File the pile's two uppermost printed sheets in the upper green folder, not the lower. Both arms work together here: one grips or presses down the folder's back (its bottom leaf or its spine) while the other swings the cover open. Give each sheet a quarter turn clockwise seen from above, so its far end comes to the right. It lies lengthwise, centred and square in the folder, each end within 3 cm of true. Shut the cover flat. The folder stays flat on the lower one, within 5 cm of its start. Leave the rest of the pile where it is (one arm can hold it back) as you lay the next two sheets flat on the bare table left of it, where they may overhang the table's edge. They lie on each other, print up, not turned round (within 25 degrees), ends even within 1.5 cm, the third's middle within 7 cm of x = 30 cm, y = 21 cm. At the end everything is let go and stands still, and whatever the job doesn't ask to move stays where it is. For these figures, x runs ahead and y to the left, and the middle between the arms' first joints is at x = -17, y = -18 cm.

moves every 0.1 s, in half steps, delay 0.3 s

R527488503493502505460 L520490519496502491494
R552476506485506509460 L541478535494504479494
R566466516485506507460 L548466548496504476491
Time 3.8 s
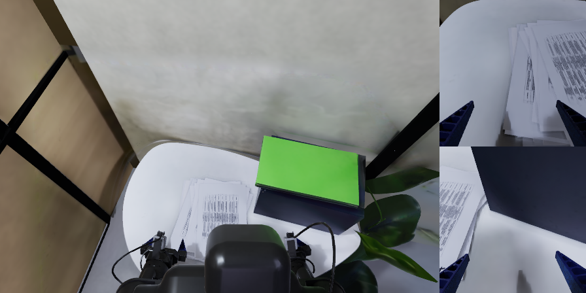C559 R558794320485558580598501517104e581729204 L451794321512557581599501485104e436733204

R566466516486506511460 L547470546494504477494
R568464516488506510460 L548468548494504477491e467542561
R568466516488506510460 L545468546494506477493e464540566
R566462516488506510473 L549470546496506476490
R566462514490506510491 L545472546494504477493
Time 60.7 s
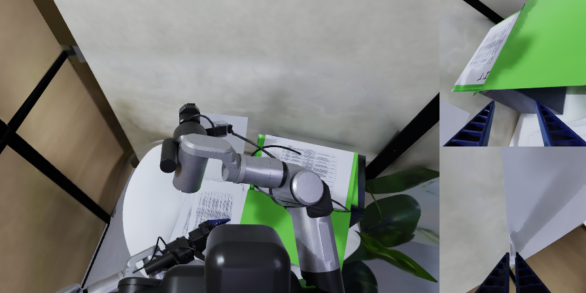C559 R475681389493552585494585448009e545665320 L511762324590507544520581446052e397734256

hold
hold
hold
hold
hold
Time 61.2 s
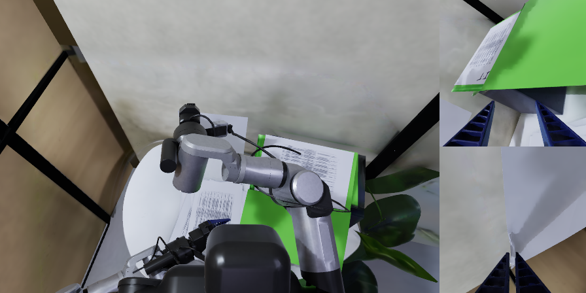C559 R475681389493552585494585448009e545665320 L511762324590507544520581446052e398735257

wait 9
L522500510
L545498522
L554492524500502498500
L552492525498502498500
L531480512487500494491
L511466502478500490491
L502458498475500488486
L500458498477500488491
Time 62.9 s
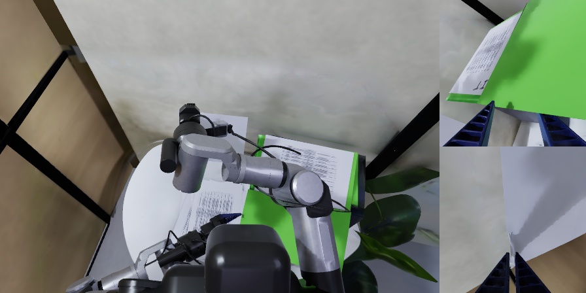C559 R475681389493552585494585448009e545665320 L522761329590508543521578442049e403740262

L500460500477500488489
L500462502478500490493
L501460504478500490490
L501460504480500490493
L500474502489500494500
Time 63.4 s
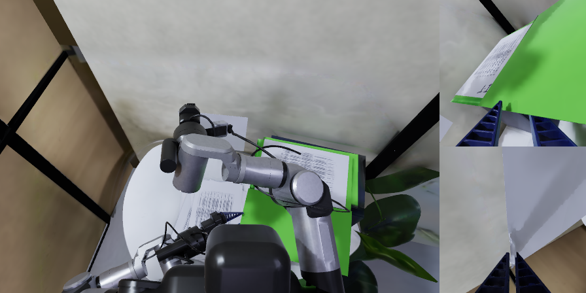C559 R475681389493552585494585448009e545665320 L522752329591508542528561426031e402739265

L500488500
hold
hold
hold
hold
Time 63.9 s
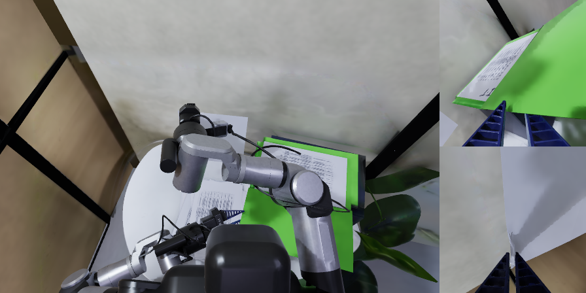C559 R475681389493552585494585448009e545665320 L522747330591509541531552420024e401738267

hold
hold
hold
hold
hold
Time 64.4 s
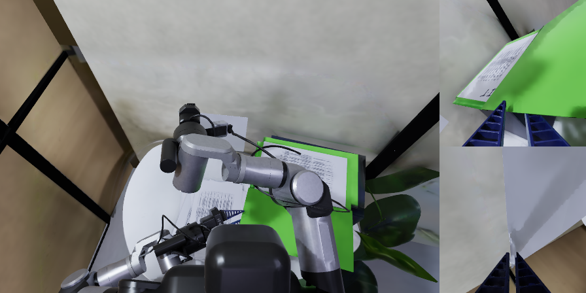C559 R475681389493552585494585448009e545665320 L522747330591508541531552420024e401738267

hold
hold
hold
hold
hold
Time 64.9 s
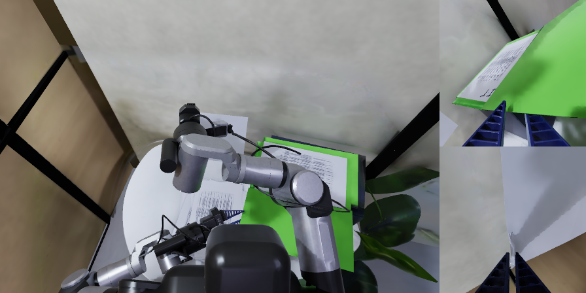C559 R475681389493552585494585448009e545665320 L522747330591508541531552420024e401738267

hold
hold
hold
hold
hold
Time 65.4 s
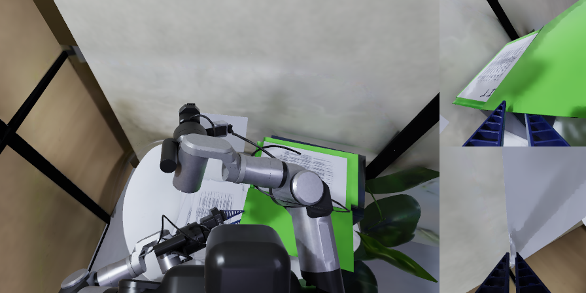C559 R475681389493552585494585448009e545665320 L522747330591508541531552420024e401738267

hold
hold
hold
hold
hold
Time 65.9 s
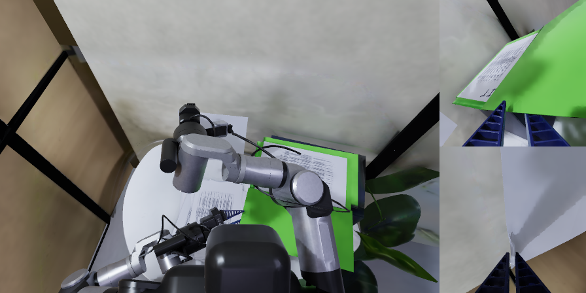C559 R475681389493552585494585448009e545665320 L522747330591508541531552420024e401738267

hold
hold
hold
hold
hold
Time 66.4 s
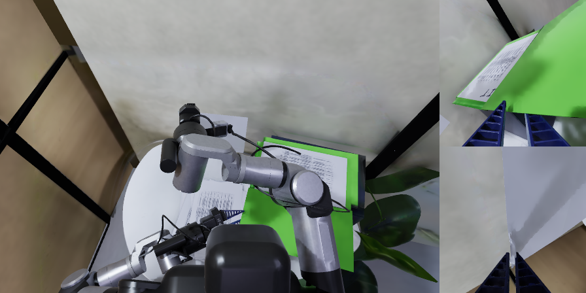C559 R475681389493552585494585448009e545665320 L522747330591508541531552420024e401738267

hold
hold
hold
hold
hold
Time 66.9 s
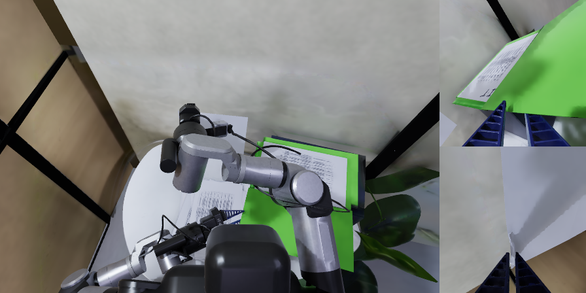C559 R475681389493552585494585448009e546665320 L522747330591508541531552420024e401738267

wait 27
R514464530510500498492
R528430560522500498492
R548426560522506498492
R557448542514508497492e524506508
R562462527510508498492e529514511
R567482518504510501492
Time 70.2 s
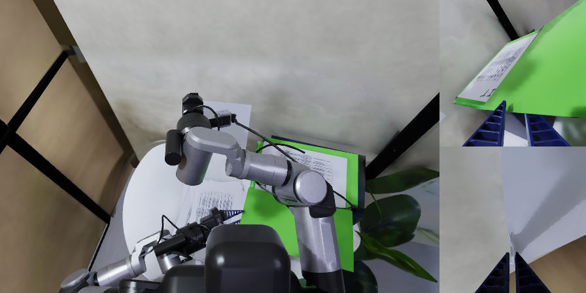C559 R480672397494542590495590457009e548664320 L522747330591508541531552420024e401738267

R567488510502510500492
R570492505500510500492
R569494501500510500492
R569496501500512500492
R569498499500512500492
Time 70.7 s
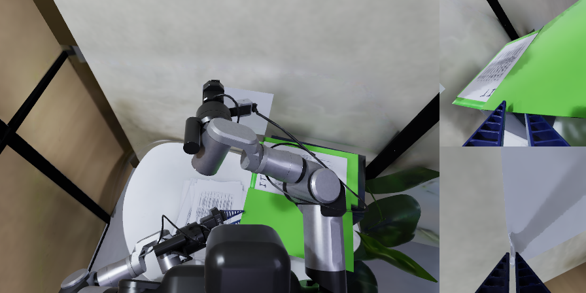C559 R497666402503538593493592462009e557664321 L522747330591508541531552420024e401738267

R571498499500512500492
R571498501498510500492
R569496501498510500492
R571496501500512500492
R571498499500512500492
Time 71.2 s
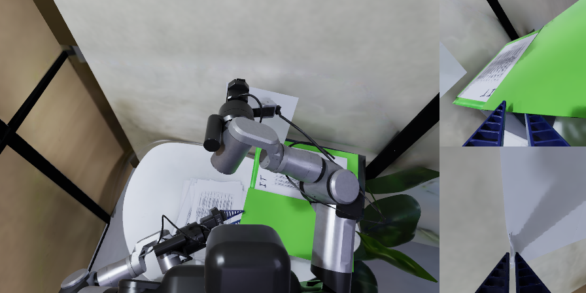C559 R515665402512538592489592463009e567664321 L522747330591508541531552420024e401738267

R571498499498512500492
R569496499498512500492
R571496501500512498492
R571498501500510498492
R571498501500510500492e543486480
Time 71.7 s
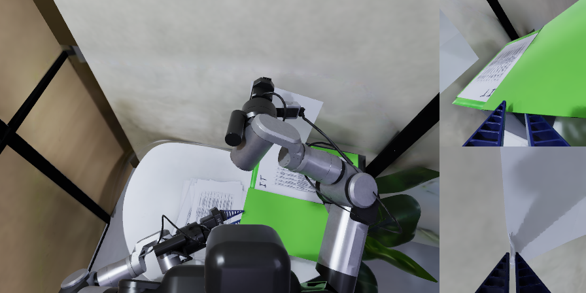C559 R533664402522539589485592464009e577664319 L522747330591508541531552420024e401738267

R573498498498512500492e543482478
R571494499500512500492
R569494497500512500492
R571498497498514502492
R570498495497514505492
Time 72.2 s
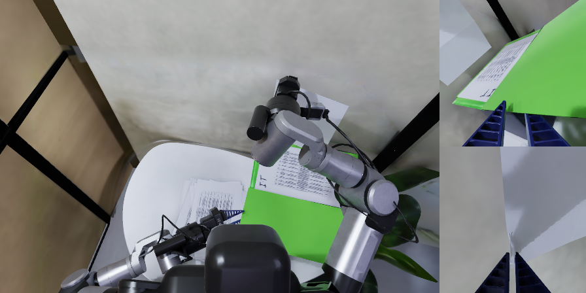C559 R552663402531539586482592465009e587663315 L522747330591508541531552420024e401738267

R574500492495514505492e532486476
R573500490495514507492e532484474
R571494490497516507492
R569496489498516509492
R570498485496516511492
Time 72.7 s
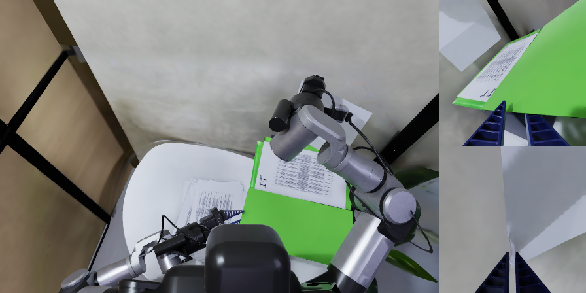C559 R570663400540544581475590464009e594661311 L522747330591508541531552420024e401738267

R572500484496518511492
R572502482496518513492
R570504481497518515492e525488473
R571502478497518515492e523486471
R569498479497516515492
